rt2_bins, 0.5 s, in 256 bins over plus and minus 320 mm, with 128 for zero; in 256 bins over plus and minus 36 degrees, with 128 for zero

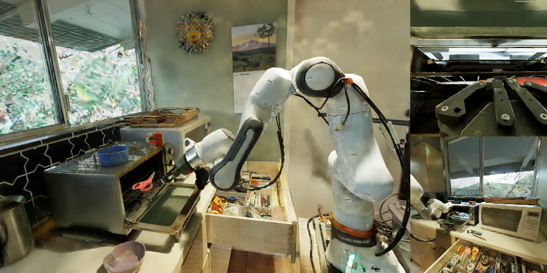R 671 93 150, 81 12 -57, -14 99 1, 3. Camera 193 758 508, 37 -90 -22, -93 -37 -5

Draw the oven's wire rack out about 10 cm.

0 128 128 128 128 128 128 254
